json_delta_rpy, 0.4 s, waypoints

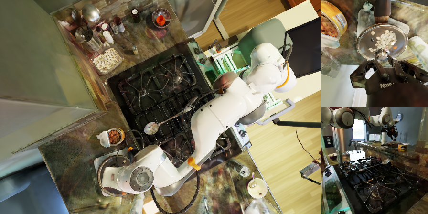R 888 130 271, 51 8 -86, -15 99 0, 43. Camera 585 -29 1058, -3 -6 -100, -89 45 0

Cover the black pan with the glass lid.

{"arm": {"position": {"x": 3.5, "y": -1.8, "z": -8.2}, "rotation": {"roll": 0.1, "pitch": -0.4, "yaw": -0.3}, "grip": 0.03}}
